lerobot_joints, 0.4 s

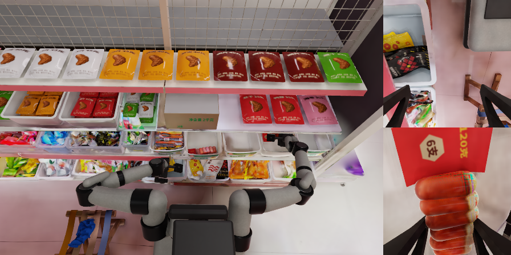R joints -47 66 -51 -64 -10 -16 -26, 550 -491 324, 65 3 -76, 76 0 65, 54. L joints -54 73 -75 -142 -6 58 -59, 297 180 294, -2 -1 -100, -100 0 2, 90. Camera -156 21 1486, 54 1 -84, 3 -100 1
{"right_j1.pos": -47.5, "right_j2.pos": 66.0, "right_j3.pos": -50.6, "right_j4.pos": -63.9, "right_j5.pos": -10.2, "right_j6.pos": -15.8, "right_j7.pos": -25.9, "right_grip.pos": 60, "left_j1.pos": -54.4, "left_j2.pos": 72.5, "left_j3.pos": -74.7, "left_j4.pos": -141.5, "left_j5.pos": -6.3, "left_j6.pos": 57.5, "left_j7.pos": -58.6, "left_grip.pos": 100}

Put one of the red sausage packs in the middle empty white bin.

{"right_j1.pos": -44.9, "right_j2.pos": 53.2, "right_j3.pos": -38.9, "right_j4.pos": -49.0, "right_j5.pos": -20.8, "right_j6.pos": -20.4, "right_j7.pos": -31.9, "right_grip.pos": 52, "left_j1.pos": -54.4, "left_j2.pos": 72.5, "left_j3.pos": -74.7, "left_j4.pos": -141.5, "left_j5.pos": -6.3, "left_j6.pos": 57.5, "left_j7.pos": -58.6, "left_grip.pos": 99}
